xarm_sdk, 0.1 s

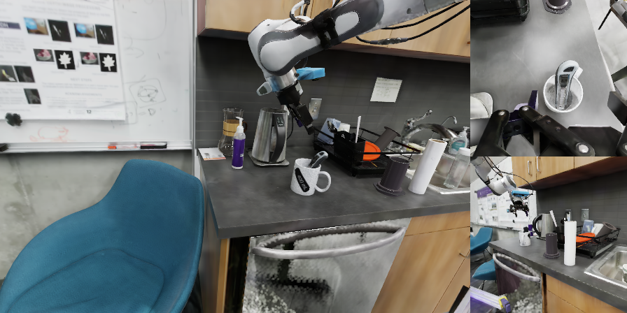R 564 -31 225, -29 -50 -82, -86 51 -1, 88. Camera 109 584 408, 75 -55 -38, -57 -82 7
arm.set_servo_cartesian([563.8, -31.4, 224.8, -179.6, -35.0, -121.0])
arm.set_gripper_position(850)

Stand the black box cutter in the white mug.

arm.set_servo_cartesian([562.6, -30.4, 222.7, -179.9, -34.9, -121.0])
